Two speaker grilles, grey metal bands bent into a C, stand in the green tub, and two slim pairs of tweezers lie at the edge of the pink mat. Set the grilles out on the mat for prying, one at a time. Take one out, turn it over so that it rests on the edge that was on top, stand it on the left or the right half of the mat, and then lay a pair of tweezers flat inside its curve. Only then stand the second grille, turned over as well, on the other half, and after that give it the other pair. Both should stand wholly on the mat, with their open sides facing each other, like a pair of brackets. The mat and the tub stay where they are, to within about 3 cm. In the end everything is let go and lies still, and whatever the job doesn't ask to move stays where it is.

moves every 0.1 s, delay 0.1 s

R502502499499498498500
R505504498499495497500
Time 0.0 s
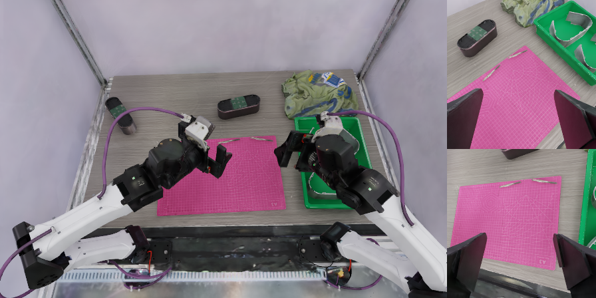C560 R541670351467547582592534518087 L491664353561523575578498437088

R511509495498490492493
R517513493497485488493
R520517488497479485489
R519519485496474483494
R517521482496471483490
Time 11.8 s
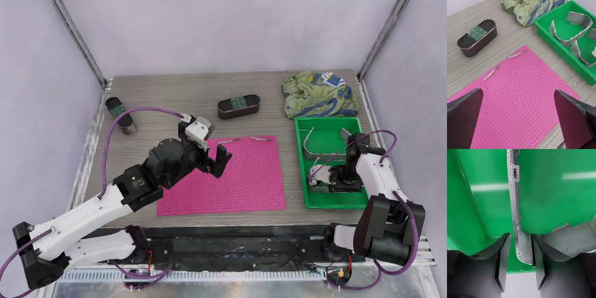C560 R595726341502600505498495600028 L491665353561523575578498437088

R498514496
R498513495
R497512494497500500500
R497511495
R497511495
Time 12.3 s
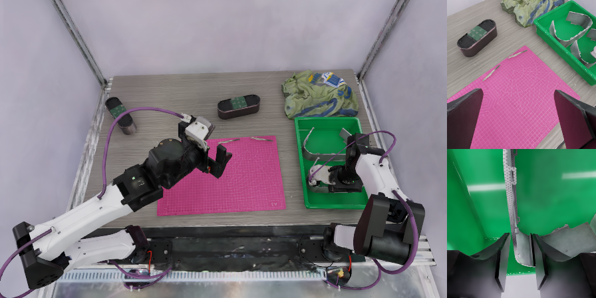C560 R595727341502600505498495600028 L491665353561523575578498437088

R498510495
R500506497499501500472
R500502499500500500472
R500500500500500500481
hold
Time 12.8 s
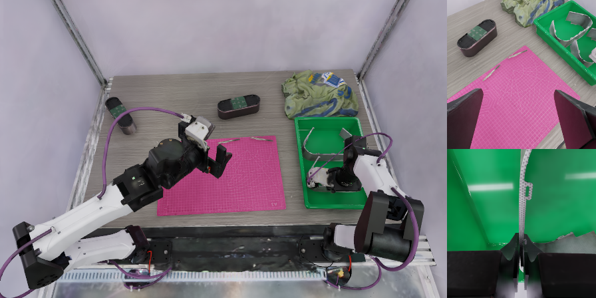C560 R595730340502600503498497600002 L491665353561523575578498437088

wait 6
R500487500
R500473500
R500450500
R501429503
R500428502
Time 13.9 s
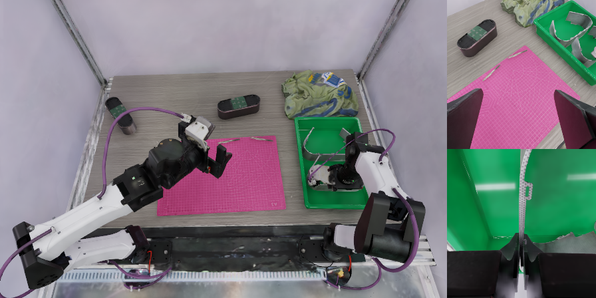C560 R595721342502600503498497600002 L491665353561523575578498437088

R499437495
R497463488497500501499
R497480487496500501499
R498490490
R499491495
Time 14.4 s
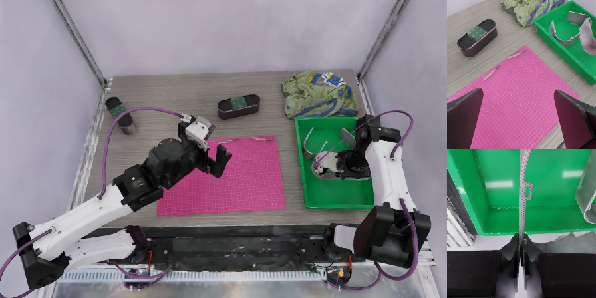C560 R595707341502600503498498600002 L491665353561523575578498437088

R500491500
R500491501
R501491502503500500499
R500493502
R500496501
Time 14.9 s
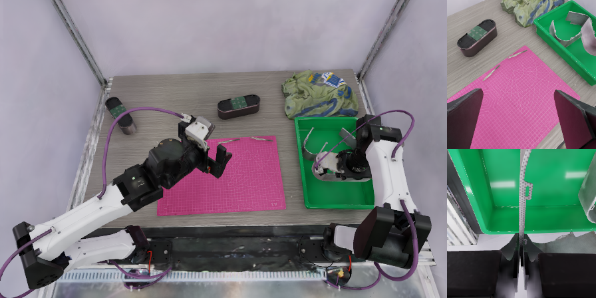C560 R595706341502600502498498600002 L491665353561523575578498437088

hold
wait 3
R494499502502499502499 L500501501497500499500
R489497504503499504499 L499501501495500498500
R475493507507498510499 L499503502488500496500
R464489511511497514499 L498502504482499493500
